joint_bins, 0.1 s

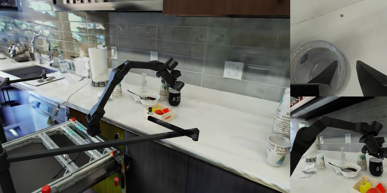R joints -19 123 114 -39 -3 -3, 549 -175 136, 66 -16 -73, -24 -97 -1, 22. Camera -508 -985 616, 63 68 -38, 73 -68 0

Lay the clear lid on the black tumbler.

128 128 132 123 128 128 71
